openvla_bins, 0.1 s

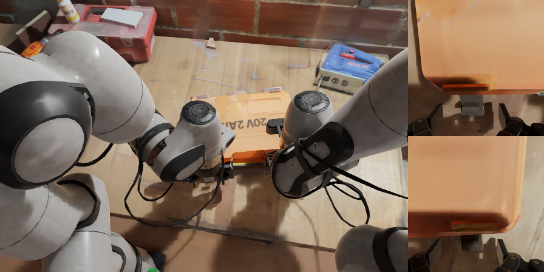R 242 115 959, 8 52 85, 99 -10 -3, 78. L 14 137 961, 7 52 85, 100 -9 -3, 78. Camera 915, -8 -52 -85

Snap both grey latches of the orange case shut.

128 128 128 128 128 128 223 128 128 128 128 128 128 221
